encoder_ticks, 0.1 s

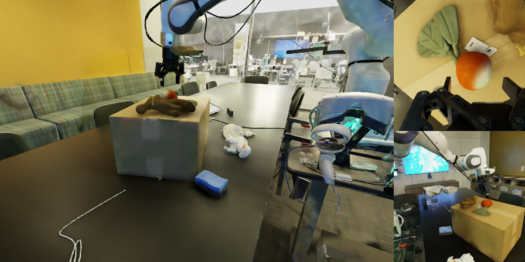R joints 33 41 -24 -81 13 126 21, 737 174 359, 13 -5 -99, 23 97 -2, 84. Camera 185 887 483, 46 -81 -37, -87 -50 0
2421,2514,1773,1131,2195,3480,2289,84

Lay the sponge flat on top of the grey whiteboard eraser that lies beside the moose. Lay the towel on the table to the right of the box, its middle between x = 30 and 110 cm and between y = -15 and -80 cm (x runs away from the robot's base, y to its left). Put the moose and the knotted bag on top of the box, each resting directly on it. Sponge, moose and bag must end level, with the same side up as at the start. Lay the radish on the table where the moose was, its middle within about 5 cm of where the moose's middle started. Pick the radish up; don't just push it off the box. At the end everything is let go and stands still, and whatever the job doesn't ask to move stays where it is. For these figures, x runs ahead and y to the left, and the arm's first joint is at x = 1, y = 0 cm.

2402,2554,1783,1182,2208,3476,2287,84
